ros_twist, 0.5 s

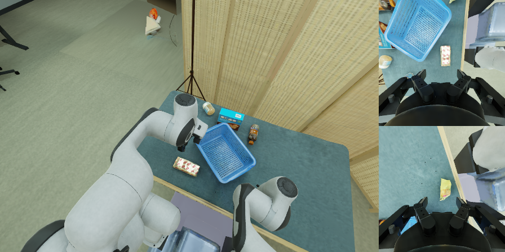R 256 -166 160, 0 0 -100, -93 37 0, 77. L 335 246 316, 0 0 -100, -100 0 0, 85. Camera 15 81 1055, 48 23 -85, 43 -90 0

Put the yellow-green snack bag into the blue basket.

right_twist: {linear: {x: -0.006, y: 0.007, z: -0.016}, angular: {x: 0.01, y: 0.00, z: -0.01}}
right_gripper: {position: 0.077}
left_twist: {linear: {x: 0.000, y: 0.000, z: 0.000}, angular: {x: 0.00, y: 0.00, z: 0.00}}
left_gripper: {position: 0.085}
